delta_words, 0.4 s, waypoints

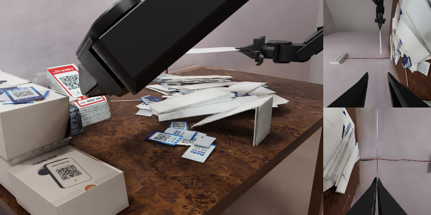R 292 200 1242, -88 1 48, -2 -100 -2, 1. L -65 173 853, 55 0 84, 0 100 0, 38. Camera 358, 0 33 94, 100 1 0

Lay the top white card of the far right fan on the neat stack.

R left 98 up 4 near 134 tipnear 1 ccw 25 close 1 L right 0 open 1
